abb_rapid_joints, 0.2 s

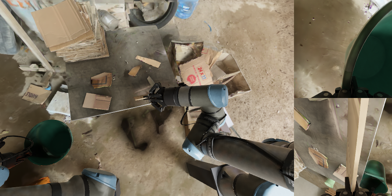R joints -48 -110 -136 23 107 127, 449 29 552, 31 66 -68, -89 -5 -45, 4. L joints -18 -133 -120 -27 80 43, 313 679 272, 13 -22 -97, 48 -84 26, 3. Camera 258 120 1139, 30 -15 -94, -19 -98 9
T_ROB_R: MoveAbsJ [-47.6,-109.9,-136.2,22.5,106.6,126.6], vmax, fine, tool0;
T_ROB_R: g_MoveTo 3.8;
T_ROB_L: MoveAbsJ [-18.1,-133.5,-120.1,-27.0,80.4,42.8], vmax, fine, tool0;
T_ROB_L: g_MoveTo 3.2;

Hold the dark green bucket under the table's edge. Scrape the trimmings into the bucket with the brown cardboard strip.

T_ROB_R: g_MoveTo 0.3;
T_ROB_L: MoveAbsJ [-21.7,-131.5,-124.2,-24.3,79.7,39.2], vmax, fine, tool0;
T_ROB_L: g_MoveTo 0.0;
